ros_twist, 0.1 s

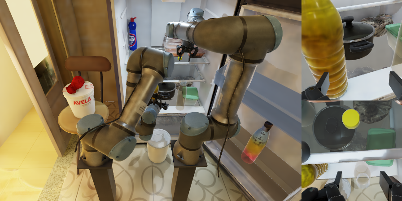R 545 -276 382, 21 6 -98, -6 -100 -7, 57. L 414 -107 129, 90 -25 -35, -29 -96 -6, 88. Camera -567 -10 878, 80 -3 -60, -3 -100 2

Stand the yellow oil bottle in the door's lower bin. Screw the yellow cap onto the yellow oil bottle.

right_twist: {linear: {x: 0.037, y: 0.009, z: -0.004}, angular: {x: -0.04, y: 0.02, z: 0.05}}
right_gripper: {position: 0.056}
left_twist: {linear: {x: 0.028, y: 0.048, z: -0.003}, angular: {x: -0.02, y: -0.02, z: 0.17}}
left_gripper: {position: 0.088}
